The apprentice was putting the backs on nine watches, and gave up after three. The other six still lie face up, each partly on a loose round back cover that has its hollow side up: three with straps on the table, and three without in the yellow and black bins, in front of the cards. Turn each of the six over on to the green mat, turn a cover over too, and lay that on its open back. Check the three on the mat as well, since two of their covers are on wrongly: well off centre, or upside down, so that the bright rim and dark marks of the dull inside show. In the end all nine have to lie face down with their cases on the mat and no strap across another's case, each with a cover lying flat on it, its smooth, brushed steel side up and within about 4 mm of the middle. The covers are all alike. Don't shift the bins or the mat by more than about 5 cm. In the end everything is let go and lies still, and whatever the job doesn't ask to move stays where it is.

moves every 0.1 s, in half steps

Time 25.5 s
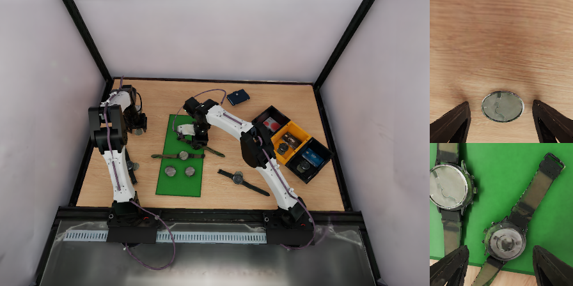C560 R485734385477597494489503599060 L416741402499600499599501513058

R500464504 L501506498
R503476503 L501506498
R503486503 L501506498
R500498504 L501506498
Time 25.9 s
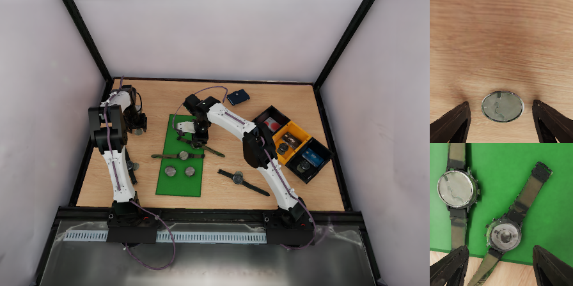C560 R485730385476597496489502599060 L416741402499600499599501513058

R500504504 L502506496
R501506503 L501506498
R501508503 L501506498
R500510500 L501506498
R500510500 L502506496
R500510500 L501506498
R500510500 L501506498
R500508500 L501506498
R500508500 L501506498
R500508500 L501506498
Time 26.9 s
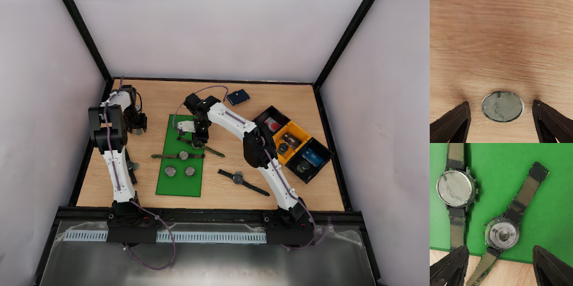C560 R485729385476597496489501599060 L416741402499600499599501513058

R500508500 L501506498
R500508500 L501506498
R500508500 L501506498
R500508500 L501506498
R500508500 L501506498
R500508500 L502506496
R500508500 L501506498497500501475
R501508498 L502506496497500501475
R501506498 L502506496498500499484
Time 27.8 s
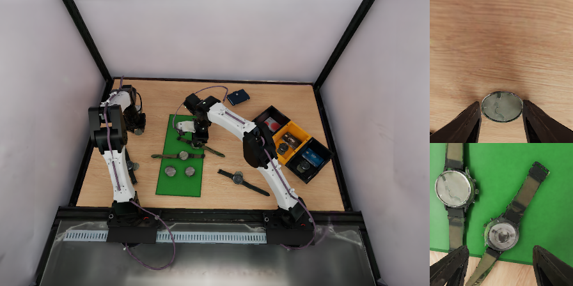C560 R485730386476597496489501599060 L416741403500600499599500513038

R501504498 L499506497498498499495
L499506497497498501495
R501504498 L501506498497500501495
R506500496498508504500 L502502496497500501505
R509496495496514509500 L499496497
R516480492492536525500 L499482497
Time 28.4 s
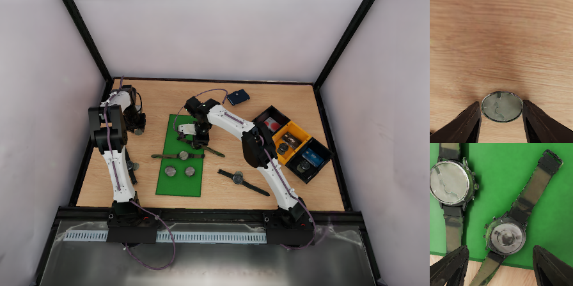C560 R487736384478597493491505599060 L416741403500600499599500513038

R517442496493558543500 L499468497
R513398501493580564500 L511450494506502496500
R507378505491592579500 L524434495514504493500
R497378512487596588500 L554418490533510483500
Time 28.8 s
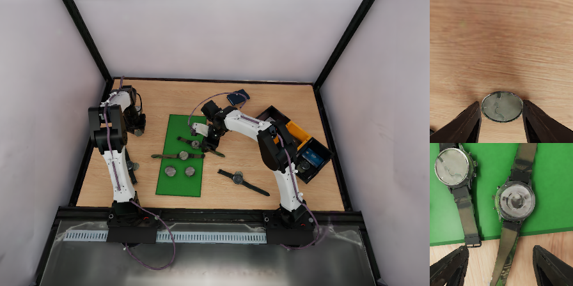C560 R496731380459591498524513596060 L417741400501600497599499513038

R495386511479594591500 L583400483550516473500
R494392510472586592516 L615388485569524464500
R496390509469578595516 L634382502585532458500
R499384508466568596510 L642388512592538452500
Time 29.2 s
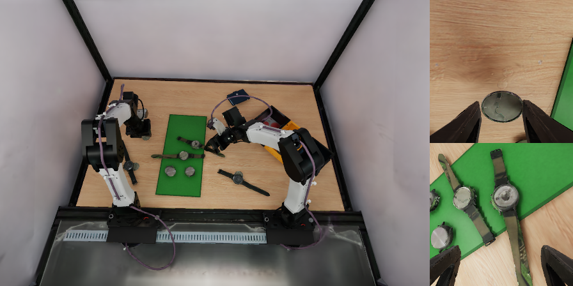C560 R502725379433573511555538574075 L430732391516597517599483504038

R503378508463560597500 L645394515593544450500
R507374505462548597500 L647392516595550449500
R509374499462538595500 L650386515595556449500
R513374495462528590500 L652378510598562448500
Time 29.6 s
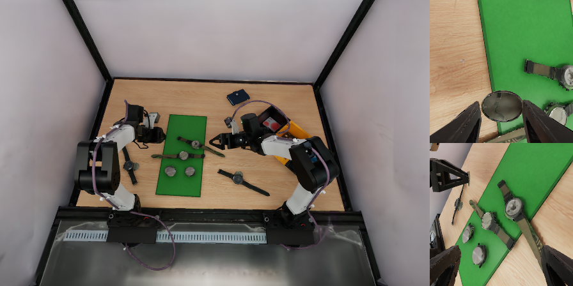C560 R507717378415548521552572546075 L450726386542581541591465477038

R517374490461520588500 L653370508598566448500
R522372488463510582500 L652368499597570450500
R527374483463504578500 L653362493599574450500
R523380481468496571500 L653358486599580450500
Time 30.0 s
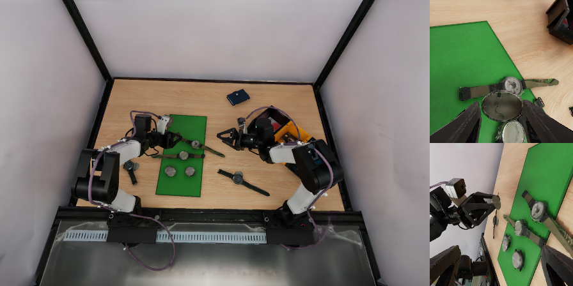C560 R513708378406523525528594521075 L470719384570554547570460441038

R518386477471490564500 L651356477601582451500
R503402477479488550500 L648362469598586452500
R491426479484488539500 L644372456597588454500
R482450481490490524500 L630378453591584458500
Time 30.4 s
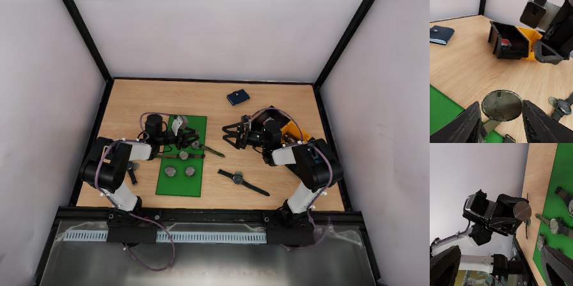C560 R514697377403504522506599510075 L491710381593524529535472411038

R479466487496492516500 L619374454591580460500
R484474487498492510500 L590376466580562464500
R487478490501494507500 L564390471569548470500
R492480492504496506500 L534416475550530480500
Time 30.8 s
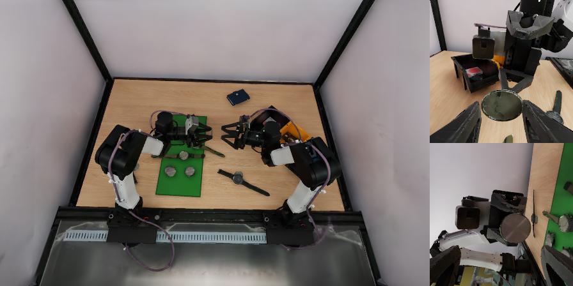C560 R513696376402501521502600507075 L504700377600506506507494400038

R492480492505496504500 L518436484537520485500
R492480492505496504500 L511448489528512490500
R492482492505496504500 L509454493524510490500
R493482495505496504500 L509458495521508491500
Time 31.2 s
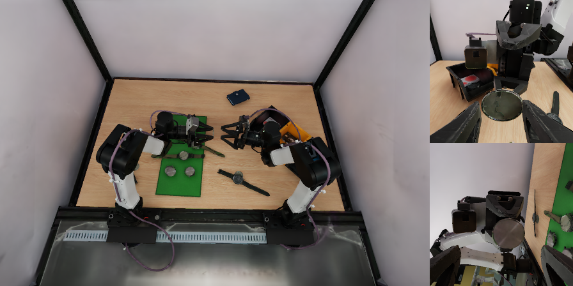C560 R512696376402500520501600507075 L505698376600503502502500400038

R495484496505498504500 L510458498520506493500
R498488499 L508464497518506494500
R498490499 L506476496512504496500
R499494502 L502484496508502497500
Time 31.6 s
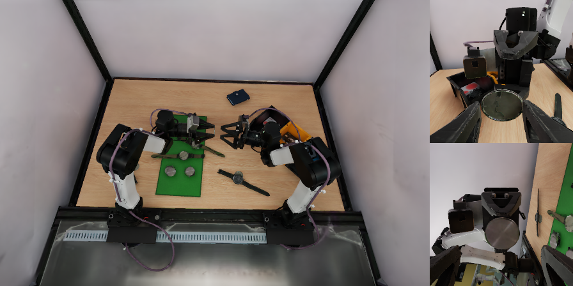C560 R512694375402498519500600508075 L506694376600500499499506400038

L499488497
L498492499
L500494500
L500494500
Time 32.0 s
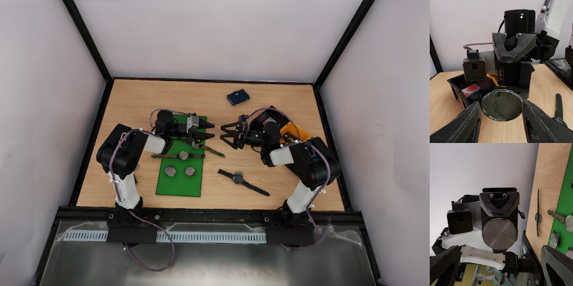C560 R512694375402498519500600508075 L506693376600499499499508400038

L500496500
L500496500
hold
hold
hold
